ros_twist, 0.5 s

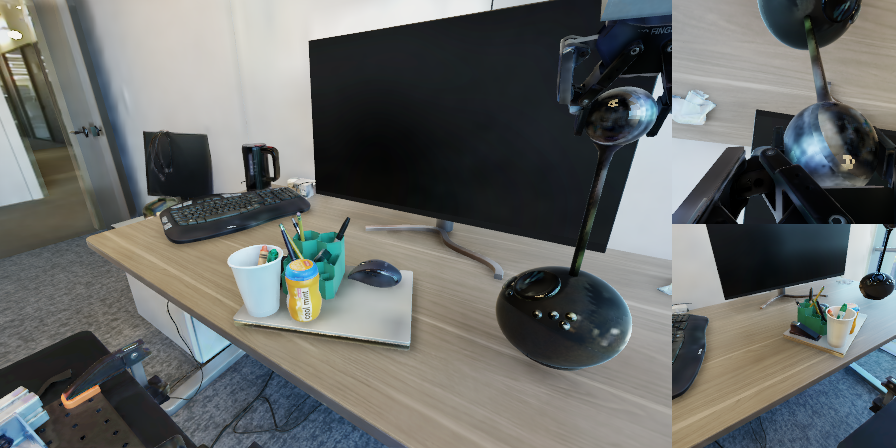R 748 -321 337, 44 11 -89, -25 97 -1, 62. Camera 258 -328 383, 70 61 -37, 64 -77 -3

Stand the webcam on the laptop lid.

twist: {linear: {x: 0.008, y: -0.003, z: 0.016}, angular: {x: 0.00, y: 0.00, z: 0.00}}
gripper: {position: 0.022}
